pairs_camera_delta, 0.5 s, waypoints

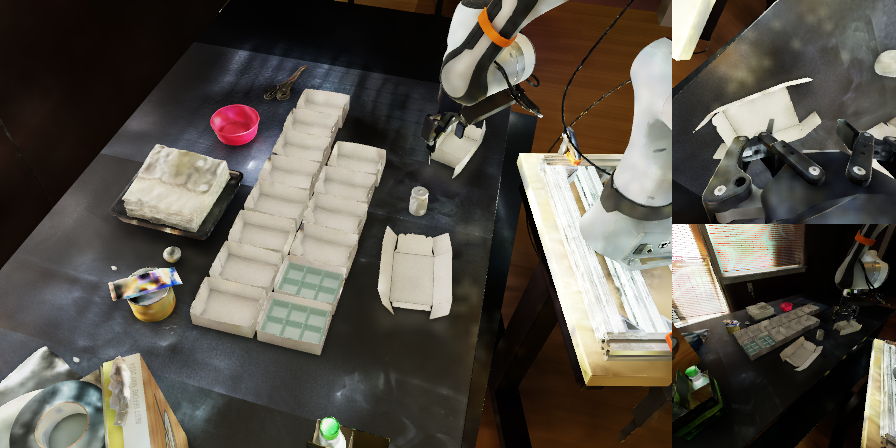R 250 -185 1273, -3 65 76, -81 43 -40, 83. Camera 916, 0 -65 -76

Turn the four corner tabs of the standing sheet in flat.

position x=-9 y=+1 z=+5 rotation rx=-0.3 ry=+8.7 rz=+7.5 grip=-1
